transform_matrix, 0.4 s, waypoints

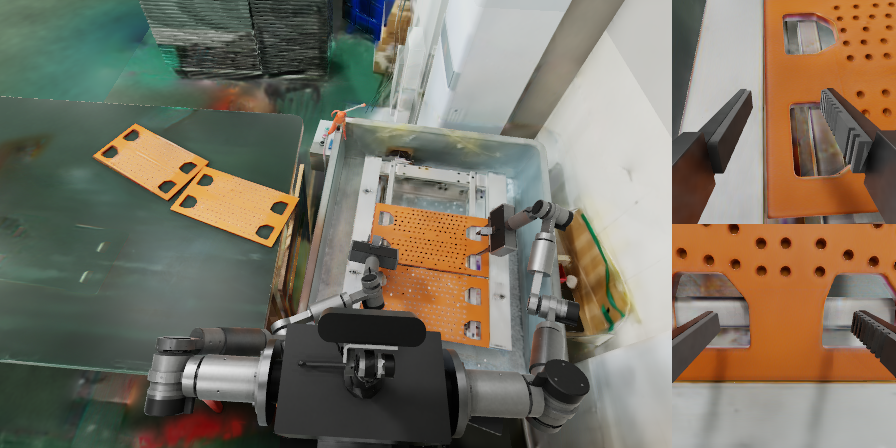R 563 -457 25, 15 21 -97, 99 -11 13, 77. L 557 -75 32, 80 -12 -59, -17 -99 -2, 41. Camera -111 50 1177, 53 2 -85, 5 -100 1
right matrix: 0.076 0.986 0.151 0.563 0.971 -0.108 0.212 -0.457 0.225 0.130 -0.966 0.025; gripper: 0.077
left matrix: 0.575 -0.167 0.801 0.557 -0.115 -0.986 -0.123 -0.075 0.810 -0.021 -0.586 0.032; gripper: 0.041

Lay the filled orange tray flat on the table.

right matrix: 0.057 0.985 0.165 0.511 0.937 -0.110 0.333 -0.449 0.346 0.136 -0.928 0.051; gripper: 0.078
left matrix: 0.564 -0.425 0.708 0.515 -0.364 -0.898 -0.249 -0.072 0.741 -0.117 -0.661 0.050; gripper: 0.047
